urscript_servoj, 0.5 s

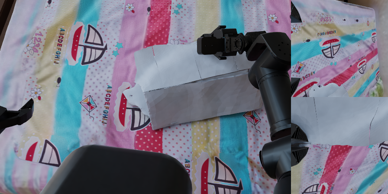R joints -52 -22 39 -43 34 -17 50, 665 -173 167, 45 44 -78, 82 14 55, 9. L joints 23 15 31 -153 4 70 -41, 376 338 291, 80 -21 -56, -27 -96 -2, 94. Camera 48 -34 1083, 40 4 -91, 9 -100 0
servoj([-0.9138, -0.3783, 0.6723, -0.7479, 0.5856, -0.2949, 0.8728]) # right
rq_move(230) # right
servoj([0.4031, 0.2648, 0.5377, -2.6655, 0.0638, 1.2201, -0.7083]) # left
rq_move(0) # left

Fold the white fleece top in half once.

servoj([-0.9229, -0.3715, 0.6772, -0.7202, 0.5892, -0.3000, 0.8661]) # right
rq_move(255) # right
